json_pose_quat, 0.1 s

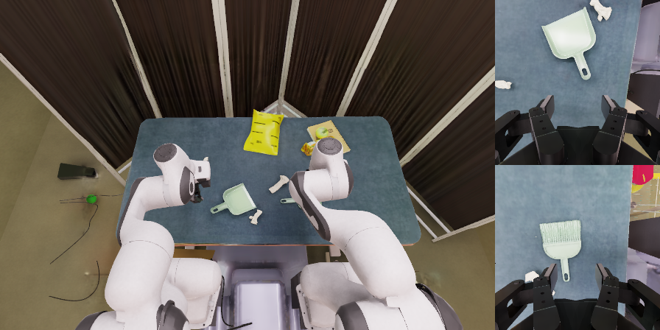R 345 -219 244, 2 -9 -100, -100 -2 -2, 48. L 326 238 246, 6 -14 -99, -99 -13 -5, 60. Camera -91 31 1247, 47 2 -88, 3 -100 -1
{"right": {"position": [0.345, -0.219, 0.244], "rotation": [0.027, 0.714, -0.699, 0.040], "gripper": 0.048}, "left": {"position": [0.326, 0.238, 0.246], "rotation": [0.031, 0.747, -0.661, 0.069], "gripper": 0.060}}

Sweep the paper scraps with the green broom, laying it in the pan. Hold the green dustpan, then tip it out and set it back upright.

{"right": {"position": [0.356, -0.199, 0.198], "rotation": [0.057, 0.719, -0.690, 0.064], "gripper": 0.047}, "left": {"position": [0.323, 0.228, 0.200], "rotation": [0.065, 0.780, -0.613, 0.112]}}
